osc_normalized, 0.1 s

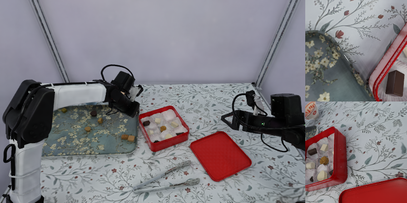R 315 -259 160, 67 53 -52, 29 -83 -48, 92. L 437 132 86, 45 -27 -85, -52 -86 0, 40. Camera -160 14 667, 75 4 -66, 3 -100 -3

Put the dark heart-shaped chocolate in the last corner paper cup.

[0.000, 0.000, 0.000, 0.000, 0.000, 0.000, -1.00, 0.027, 0.164, -0.001, 0.001, 0.004, 0.023, 0.04]
